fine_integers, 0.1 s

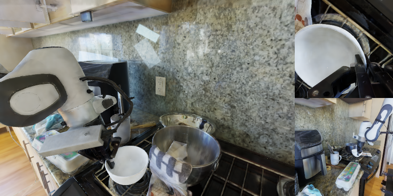R 491 -163 93, 23 -17 -96, -56 78 -27, 7. Camera 304 -472 427, 72 61 -33, 65 -76 0
49121,-16318,9279,-9278,28091,-3537,744

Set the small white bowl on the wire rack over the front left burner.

49128,-16339,8061,-9064,28120,-3507,0
